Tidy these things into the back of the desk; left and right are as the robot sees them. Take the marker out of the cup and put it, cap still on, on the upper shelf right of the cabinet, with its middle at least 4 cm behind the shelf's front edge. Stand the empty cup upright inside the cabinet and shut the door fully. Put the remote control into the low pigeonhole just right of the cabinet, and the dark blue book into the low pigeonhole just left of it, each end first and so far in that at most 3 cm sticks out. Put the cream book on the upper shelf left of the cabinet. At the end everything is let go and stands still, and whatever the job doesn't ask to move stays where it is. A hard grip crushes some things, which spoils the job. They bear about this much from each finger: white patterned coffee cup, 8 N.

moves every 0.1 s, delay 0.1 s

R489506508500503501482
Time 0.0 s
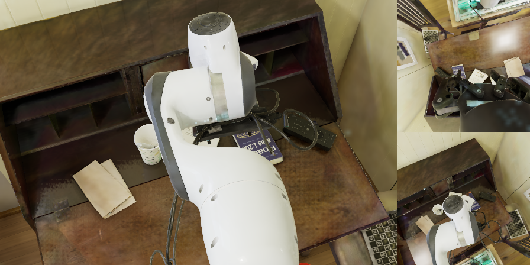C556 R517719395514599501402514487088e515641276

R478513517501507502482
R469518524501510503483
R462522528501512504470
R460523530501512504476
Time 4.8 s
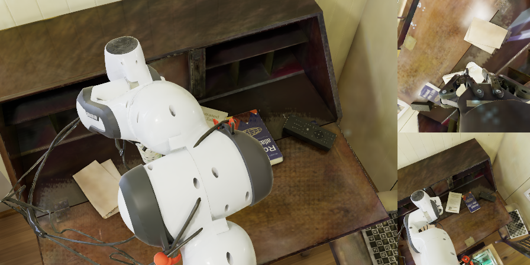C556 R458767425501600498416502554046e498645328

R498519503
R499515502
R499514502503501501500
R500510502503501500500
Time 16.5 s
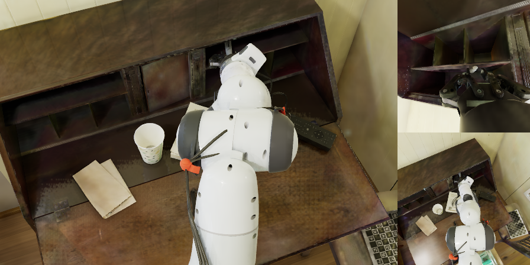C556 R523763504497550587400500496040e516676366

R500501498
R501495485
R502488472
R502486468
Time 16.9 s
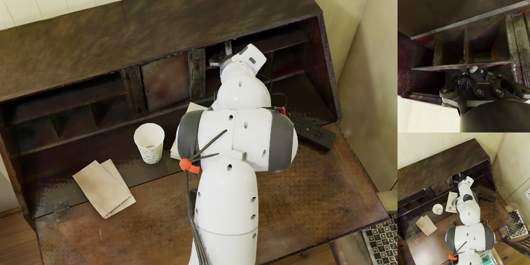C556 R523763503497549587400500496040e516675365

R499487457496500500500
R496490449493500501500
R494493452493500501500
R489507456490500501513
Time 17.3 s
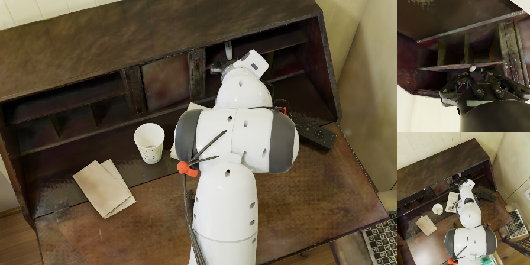C556 R524762494497551586400498497040e515670362

R485521461487500502514
R481533464484500502511
R484526473487500502500
R483527475487501503510
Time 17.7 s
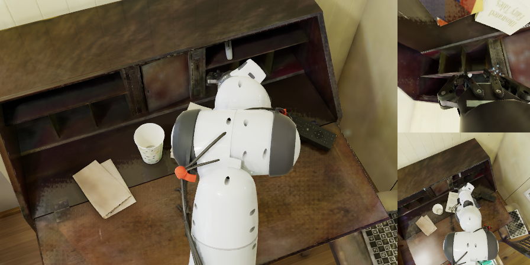C556 R520770486496560580400496498054e515666359

R483529476486501504510
R481534474483502504510e509493493
R485525479487501504500
R487525481486503503510
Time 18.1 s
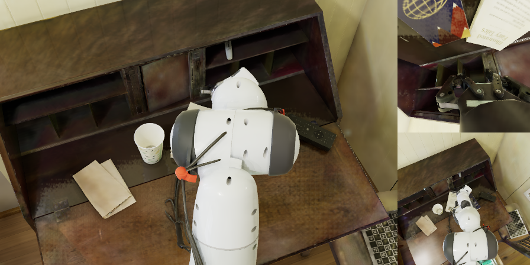C556 R514780481495569572400492500063e515666359

R490525484486505502511
R489527485485506502509
R488521488488505502500
R488517496488508500500
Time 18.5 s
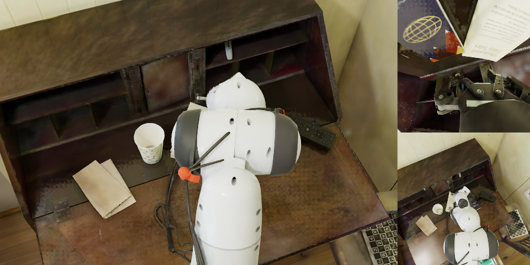C556 R512788476497578562401491506074e513666359

R490514502488511499500
R490512508489512498500
R491507509492509498500
R495505510493509497500
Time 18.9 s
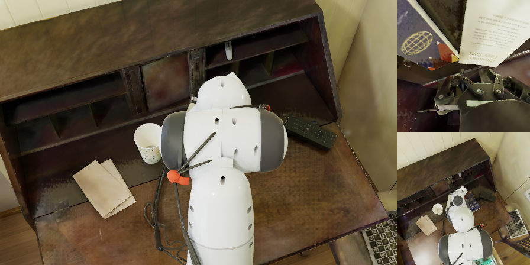C556 R509791477503583556401493515074e508667360

R500505510494509497500
R502505511494509497500
R500505512494509497500
R499505512494510497500
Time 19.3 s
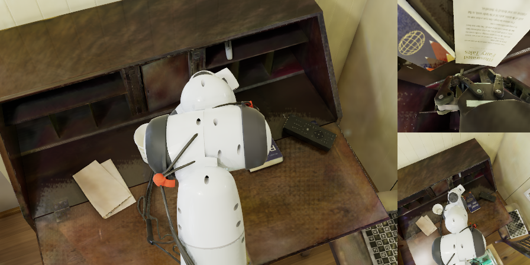C556 R509792479510586550403497524074e501668361

R499504511495508497500
R500503508496506498500
R501503505497504499500
R503503503498503499500
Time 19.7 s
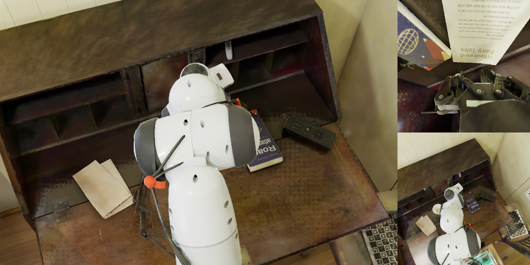C556 R508792481513587548404499528074e498669361

R504502502498502499500
R503502501498502500500
hold
hold
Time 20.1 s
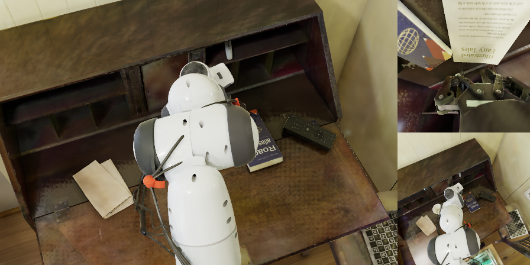C556 R509793482514587547404500529074e498670362

hold
hold
hold
hold
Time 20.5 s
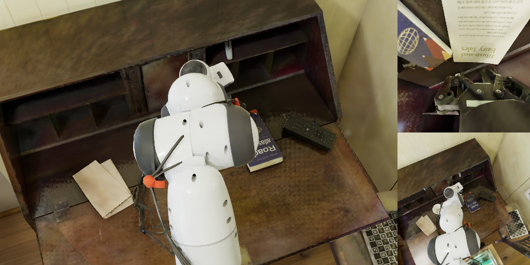C556 R509793482515587546405500530074e498670362

hold
hold
hold
hold
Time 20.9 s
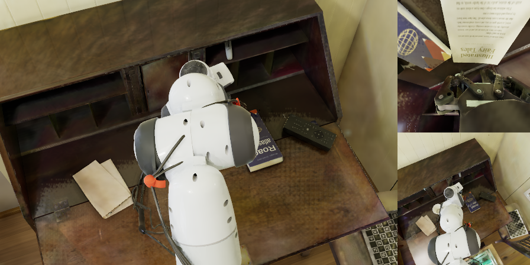C556 R509793482514588546405500530074e498670362

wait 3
R500507501
R500514502
R501520503
R501525505
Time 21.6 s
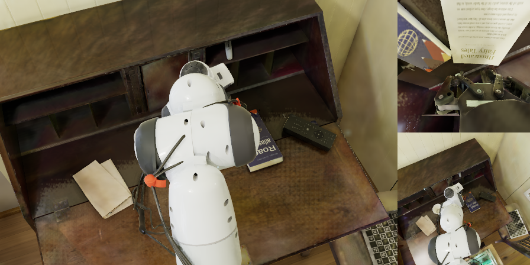C556 R509795481514588545405500530074e498671363

R500519506
R500512506
R498505504
R497500500
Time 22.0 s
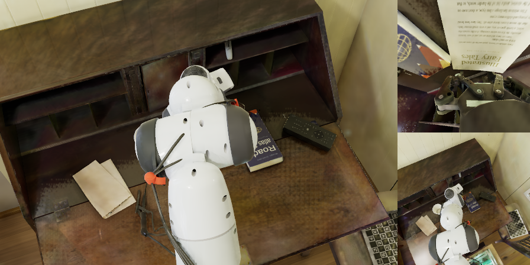C556 R509800481515588544404501530074e498674365

R491499491499496501500
R484499482496492502500
R479499473492488502500
R479498465489486502500
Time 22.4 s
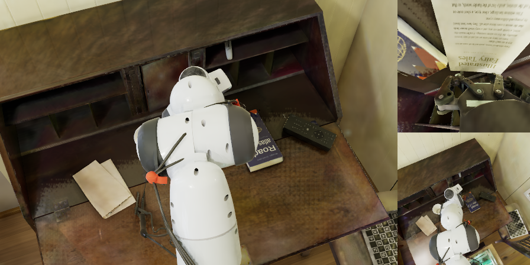C556 R505801480511589543403500525074e500674364

R478497457486483502500
R477496451485481501500
R478497449484480500500
R480497448484480500500
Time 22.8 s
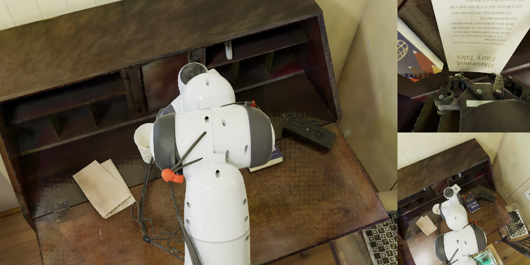C556 R497801470502595531400500506074e507669362

R483498450486481499500
R486498452487483500500
R491499455490486499500
R494499457491489500500
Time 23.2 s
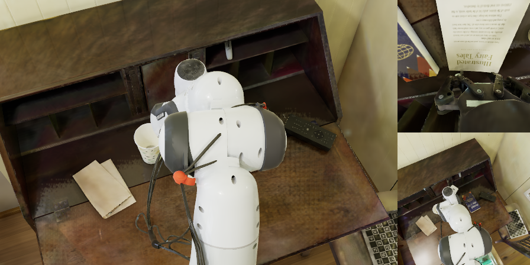C556 R493801462499598521400501491074e510666359

R496499458493491500500
R497499459493492500500
R498496472495495500500
R498494485496497500500
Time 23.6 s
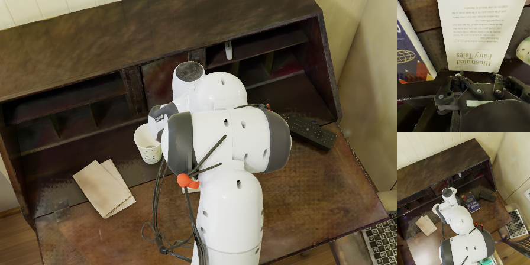C556 R491801455498599516401501483074e511664357

R498471492497499500500
R498449496
R498452496
R499464495
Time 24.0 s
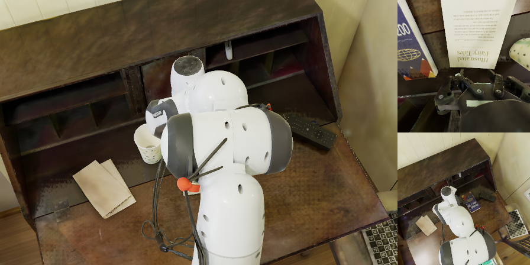C556 R491792456498599515402501483074e511661354

R499483491
R499497490
R499503490
R499503490
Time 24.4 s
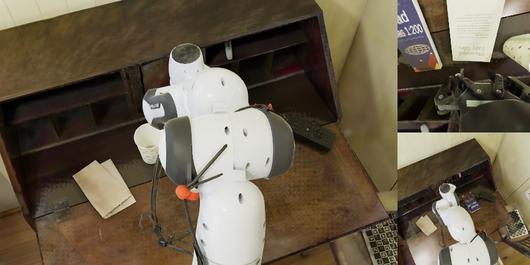C556 R491788456499599514402501482074e511658351

R499502492
R500500495
R500498497
R501496499
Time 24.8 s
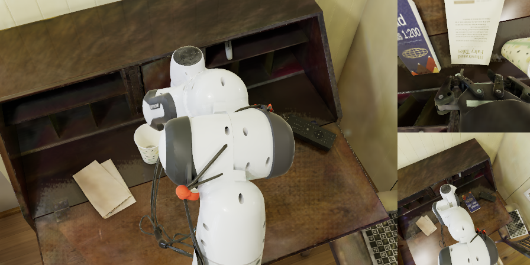C556 R491789454497599513402500482074e511658351

R501496500
R501497500
hold
hold
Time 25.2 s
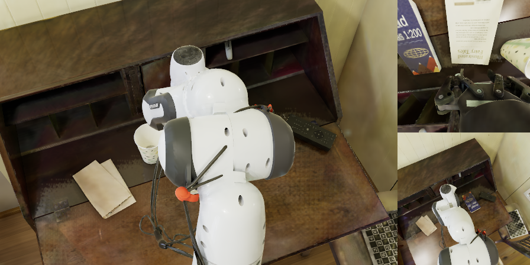C556 R491788454498599513402500482074e511657350

hold
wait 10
R490492510506501504500
R480482519513503508500
R472474524518504512511
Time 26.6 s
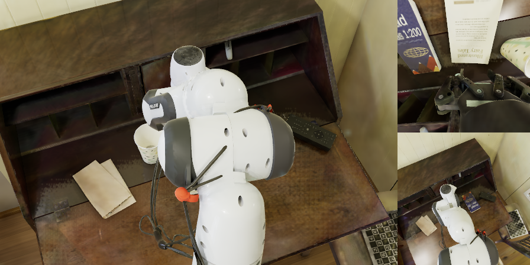C556 R488786458494598521401497484075e510657350

R469469524519504513511
R469467521520504513508
R471467520521504512500
R473470516523502509500
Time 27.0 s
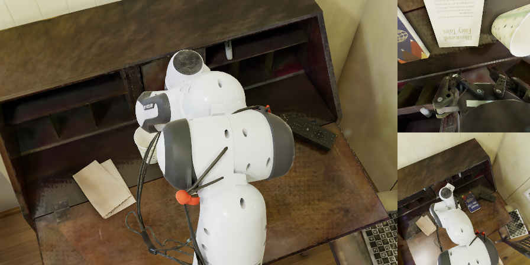C556 R479777466484590540402489486084e510656349

R474472512523501506500
R477478506523499502500
R477481501523498498500
R481486497519498497500
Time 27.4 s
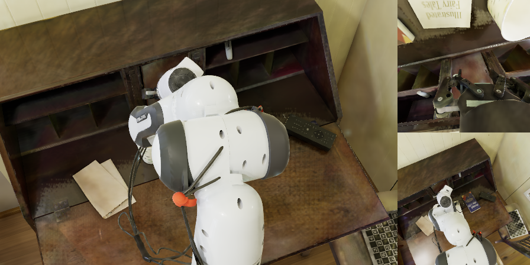C556 R472770471481577561402491482084e506656349

R484489495515499497500
R488491495513499497500
R492493497512499496500
R495497498508498496500
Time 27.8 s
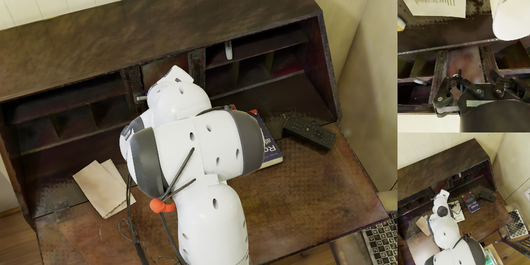C556 R468766470483567572402497480084e498656348

R496501499504499498500
R498504500
R500504501
R499505501
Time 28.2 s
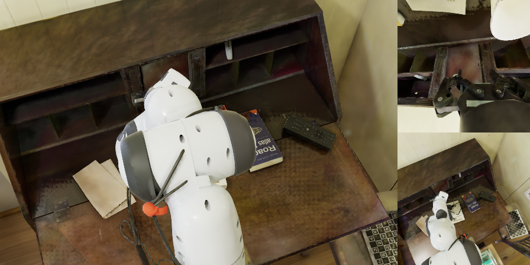C556 R467765470484565574402499479084e495657348

R498505501
R498505500
R498504501
R498502501
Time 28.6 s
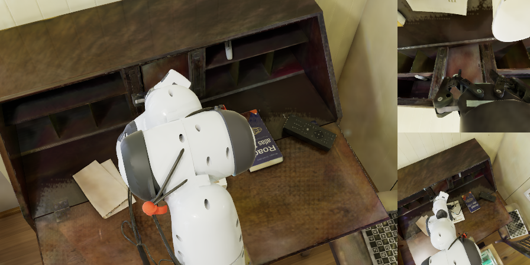C556 R468767469484565574402500479084e495657348

R497500501
R498499502
R498499502
R499499502
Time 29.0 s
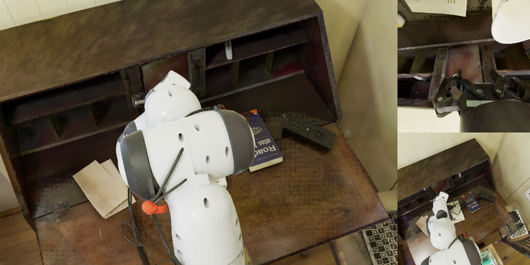C556 R467767469484565574402500479084e495657348

R499499502
hold
hold
hold
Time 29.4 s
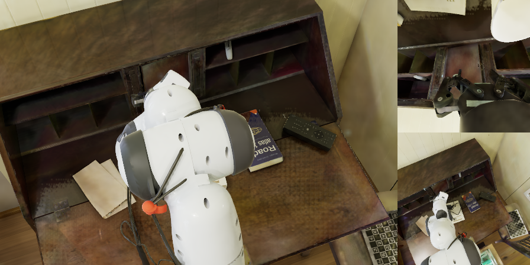C556 R467766470484564575402500479084e495657349

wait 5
R500500508
R500500516
R500500518
R500502517
R499502513
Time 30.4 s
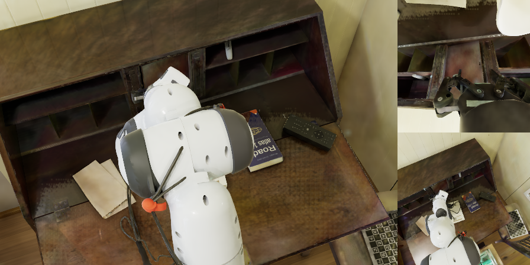C556 R467766474484564575402500479084e495659350

R498503510
R498502508
R499502508
R500502507
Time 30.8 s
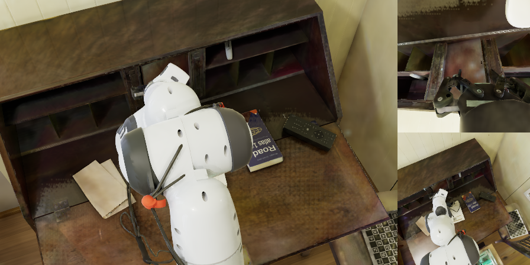C556 R466766476484564575402500479084e494660352

R501502506
R502502505
R502502505
R503501506
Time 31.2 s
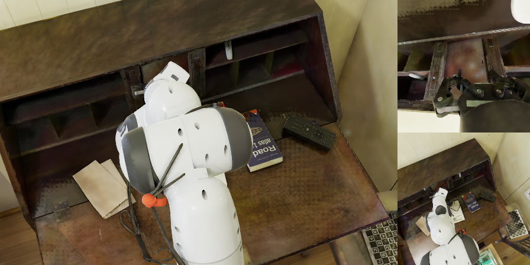C556 R467766478484564575402499480084e495661352

R503502505
R505501507
R507501508
R509501509
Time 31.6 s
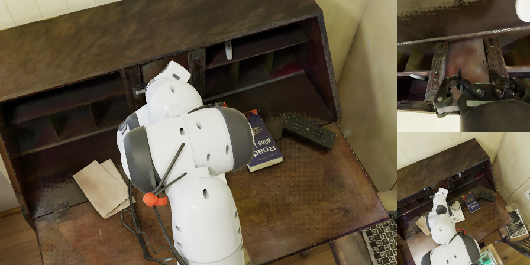C556 R468767478484564575402500480084e496661353

R510500510
R508500508
R511501508
R513501510
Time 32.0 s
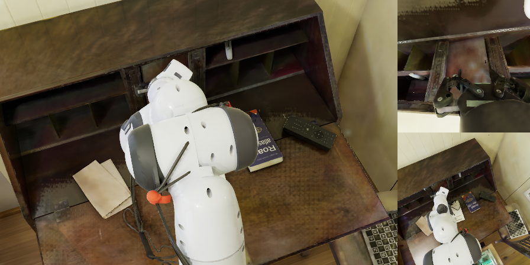C556 R468767479483564575402500478084e497661353

R514501510
R514501510
R514501509
R514501509
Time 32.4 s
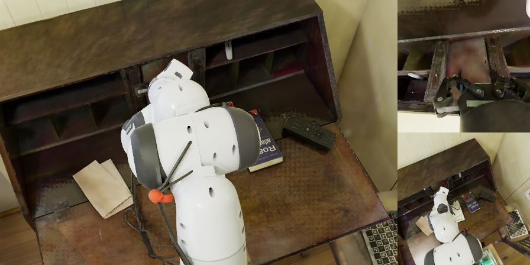C556 R468767479482564575403500477084e498661353

R514501509
R514501509
R514501509
R514501509
R514501509
R515501505
R517501501
R520501496
R522501491
R526501486
R530501480
R535501475
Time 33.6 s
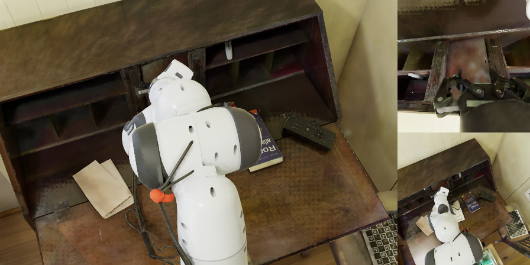C556 R469767478482564575403500476084e499660353

R539501472
R541500472498503500500
R543500473498503500500
R543500476498503500500
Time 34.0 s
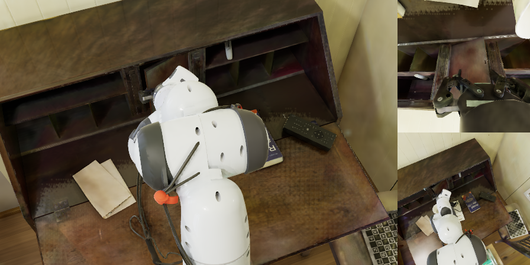C556 R473767472481564575403500475084e501658351

R543500478499504500500
R538499484499504500500
R533499490499504500500
R518494489498505500500
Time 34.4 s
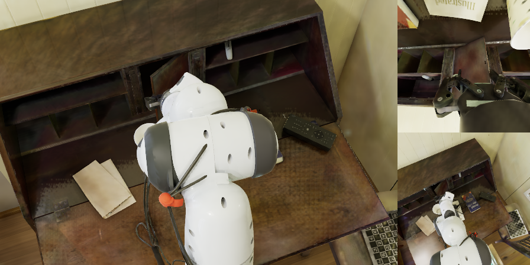C556 R477767467481564575403501475084e503656349

R505489486499506500500
R493484482499507501500
R482479478499506500500
R483481479499504500500
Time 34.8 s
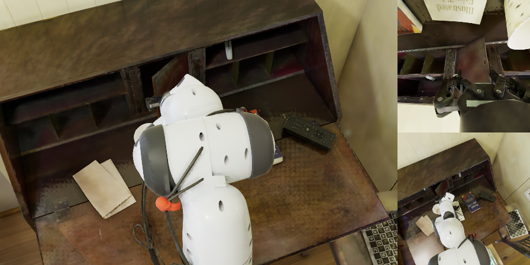C556 R476765466485563576402500481084e501655347

R490487480
R499487494
R505485508
R504481519
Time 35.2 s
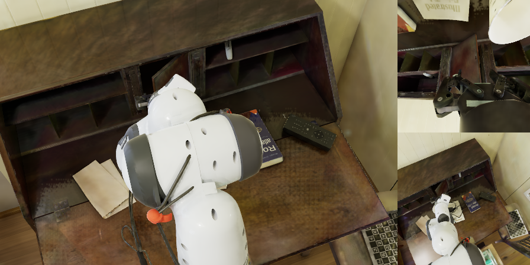C556 R472762465486563576402499482084e497653344

R500477526
R498482519
R498488510
R508495502
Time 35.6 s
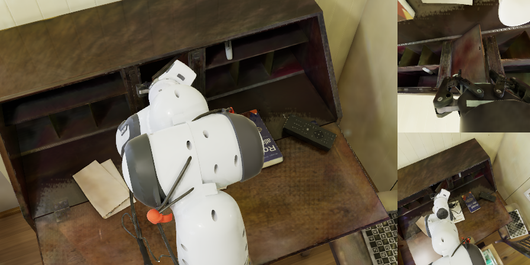C556 R472756472486563576402500482084e498653343

R519499498
R527499489497501499500
R533499480497502499500
R534498472495504500500
